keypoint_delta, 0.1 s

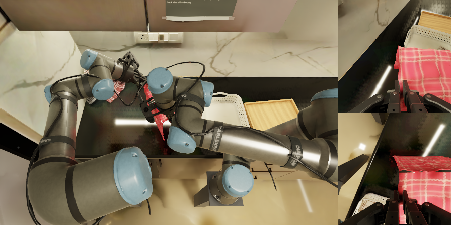R 6 713 391, 8 99 14, -45 -9 89, 9. L -98 713 586, 66 71 24, 41 -8 -91, 9. Camera 996, 1 86 50, 100 -1 0

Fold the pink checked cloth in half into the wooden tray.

R512490499499498510506500493 L507492495498498512505497495
